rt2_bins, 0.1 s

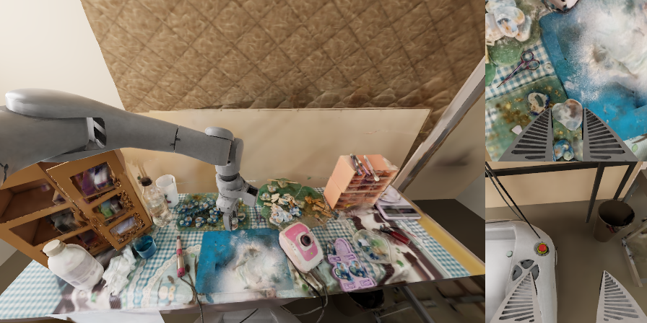R 25 -341 -198, 49 2 -87, -1 -100 -3, 119. L 444 67 48, 1 0 -100, -94 33 -1, 51. Base. Camera 53 27 618, 81 0 -58, 0 -100 0

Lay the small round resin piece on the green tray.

0 128 128 128 128 128 128 2 137 134 125 129 128 138 153 128 128 128
